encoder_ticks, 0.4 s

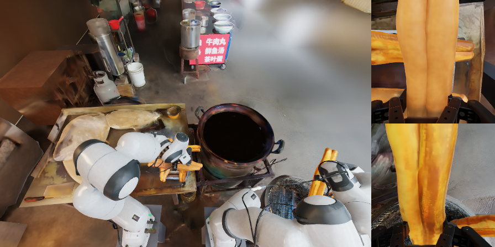R joints 37 -29 -109 -123 -14 144 -54, 218 -827 233, 37 -11 -92, -22 -98 3, 52. L joints -26 -3 -8 -154 13 144 45, 323 61 122, -3 18 -98, -100 0 3, 62. Camera -120 -38 1156, 62 2 -78, 4 -100 0
2467,1717,807,647,1884,3686,1429,52,1751,2019,1960,293,2197,3684,2565,62

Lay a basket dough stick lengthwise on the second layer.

2452,1751,826,651,1900,3640,1452,53,1757,2073,1966,303,2220,3722,2558,62
